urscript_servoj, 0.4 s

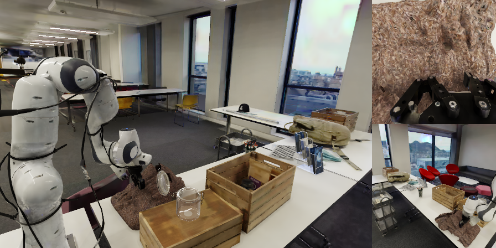R joints 9 8 13 -152 -23 168 45, 413 188 81, 15 0 -99, 1 100 0, 53. Camera 22 -729 705, 57 78 -26, 81 -59 3
servoj([0.1501, 0.1423, 0.2333, -2.6536, -0.3943, 2.9291, 0.7819])
rq_move(102)

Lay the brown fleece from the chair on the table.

servoj([0.1031, -0.0985, 0.3419, -2.6731, -0.0653, 2.7275, 0.5273])
rq_move(101)
